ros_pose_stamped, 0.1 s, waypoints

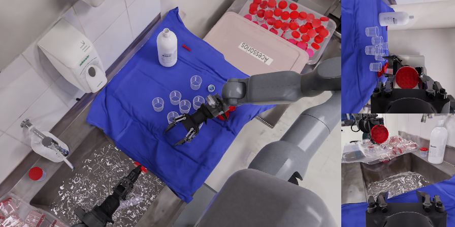R 333 -214 397, 33 85 -41, 92 -38 -3, 64. L 334 -46 498, 0 -100 -9, -1 -9 100, 52. Camera 148 26 1498, 21 -28 -94, -80 -60 0
right_pose: {position: {x: 0.3329, y: -0.2138, z: 0.3968}, orientation: {x: -0.703, y: -0.461, z: -0.441, w: 0.314}}
right_gripper: {position: 0.0643}
left_pose: {position: {x: 0.3344, y: -0.0460, z: 0.4983}, orientation: {x: 0.739, y: -0.002, z: 0.002, w: 0.674}}
left_gripper: {position: 0.0518}

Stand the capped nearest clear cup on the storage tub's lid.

right_pose: {position: {x: 0.3148, y: -0.2965, z: 0.3765}, orientation: {x: -0.780, y: -0.380, z: -0.447, w: 0.216}}
right_gripper: {position: 0.0659}
left_pose: {position: {x: 0.3339, y: -0.0462, z: 0.4990}, orientation: {x: 0.738, y: 0.000, z: 0.001, w: 0.675}}
left_gripper: {position: 0.0105}
